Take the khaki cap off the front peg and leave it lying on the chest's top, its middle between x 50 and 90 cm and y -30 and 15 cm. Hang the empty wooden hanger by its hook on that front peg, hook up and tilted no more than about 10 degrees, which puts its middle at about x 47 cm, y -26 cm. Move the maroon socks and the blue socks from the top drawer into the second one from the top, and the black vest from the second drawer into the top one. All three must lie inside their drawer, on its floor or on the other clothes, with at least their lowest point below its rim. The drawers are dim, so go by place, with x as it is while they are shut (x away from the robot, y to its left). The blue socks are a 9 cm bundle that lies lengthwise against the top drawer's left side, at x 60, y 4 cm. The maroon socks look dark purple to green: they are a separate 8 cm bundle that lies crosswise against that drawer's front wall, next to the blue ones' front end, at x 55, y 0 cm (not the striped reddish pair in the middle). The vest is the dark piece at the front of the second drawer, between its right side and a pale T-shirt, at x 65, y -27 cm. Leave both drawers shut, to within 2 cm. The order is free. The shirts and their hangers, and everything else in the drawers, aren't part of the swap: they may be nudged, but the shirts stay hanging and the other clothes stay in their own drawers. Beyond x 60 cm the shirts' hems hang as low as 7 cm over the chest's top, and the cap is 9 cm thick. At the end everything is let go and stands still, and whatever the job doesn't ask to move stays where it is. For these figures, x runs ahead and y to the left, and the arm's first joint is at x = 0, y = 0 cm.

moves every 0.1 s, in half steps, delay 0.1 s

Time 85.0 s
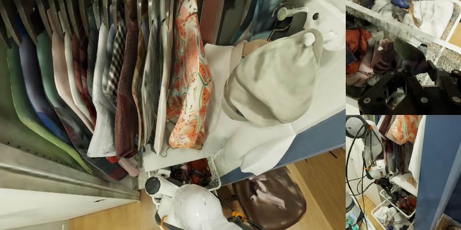C561 R495761265519598501420516442036e520599223

R514482484
R511486488
R510486493
R505488496
R501492498
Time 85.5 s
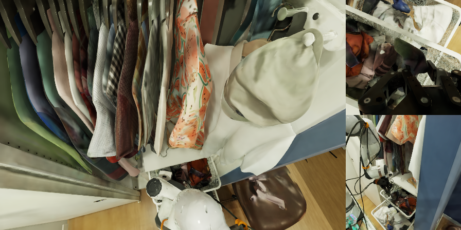C561 R497760263519598500421515441036e520597220

R498496501
hold
hold
hold
hold
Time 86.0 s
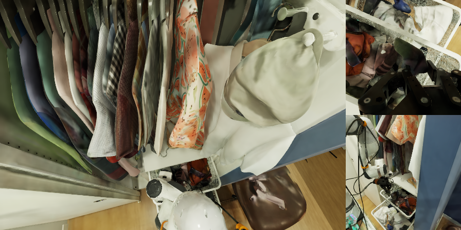C561 R497759263519598501421516440036e520595217

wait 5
R520492484503508497490
R545482468507516494490
R567472452510524491490
R561470460510520493490
R568474455514522490490
R576480451513526486490
R585488442512530484490
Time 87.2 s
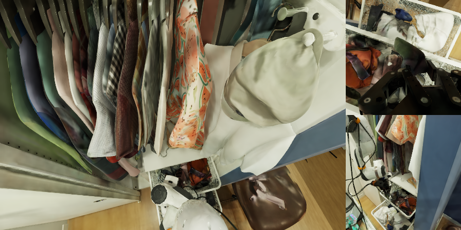C561 R506757256523597501415521451036e519593212

R566490454511524488490
R565508457509524487490
R566524460509524487490
R573540456508528485490
R558536465505524490490
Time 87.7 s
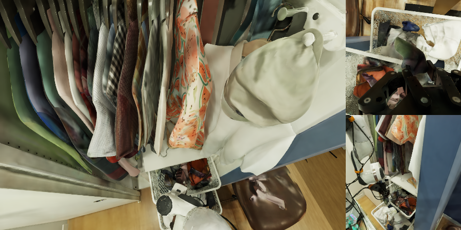C561 R518758248530595502411529465036e521592211

R550554471502522493490
R548570478503522495490
R551586483505524495490
R539574491503520497490
R534584496504520499490
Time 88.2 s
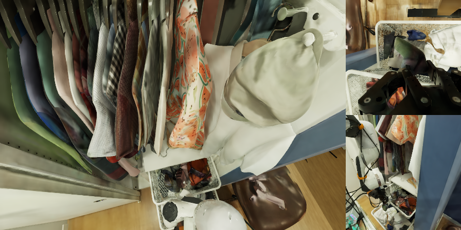C561 R526768242533594500408532477035e528598220

R530592504504518501490
R535602505507520502490
R528586504505516503490
R526592505507516504490
R524598510510518505490
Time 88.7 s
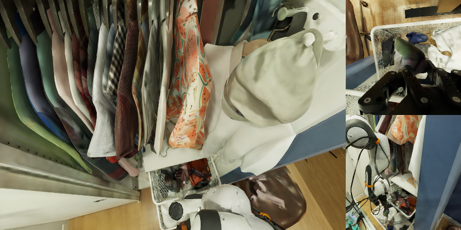C561 R530781241531595499406530486035e537610232

R525606514513518509490
R520588511509516508490
R517594510509516510490
R515600510512518511490
R515608515514520513490
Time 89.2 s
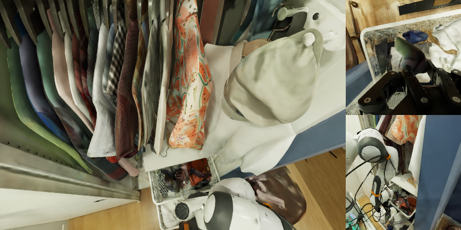C561 R533794243526597501403526495035e548624239

R511590509511516509490
R505594509512516511490
R499596511514516513490
R496584514513516511490
R495582512512516511490
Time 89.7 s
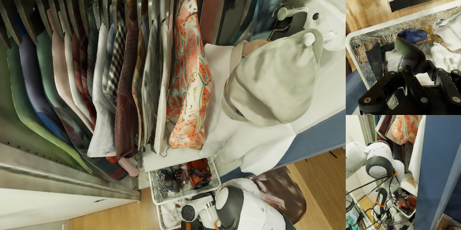C561 R535809243519598505402519505035e558638241

R493576510511514509490
R493558510510512507490
R495552510510510507490
R495546510508510506490
R496542509508510506490
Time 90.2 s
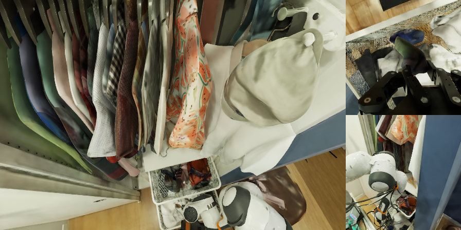C561 R534818243515599507402514511035e565649240

R496532509507508504490e529540485
R496530507507506504490e530538483
R496528507507506504490
R497530505507506502490
R497530505507506502490
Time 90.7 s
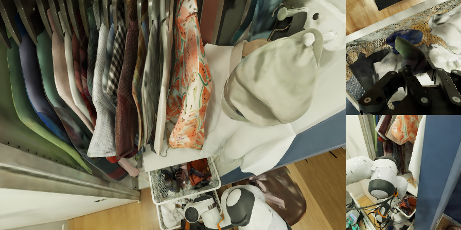C561 R534822244513599508402511514035e569654239

R497530505507506502490
R498524507507506502490e526532482
R498520507507504502490e522526483
R500514508506504500490
R500512508504502501514
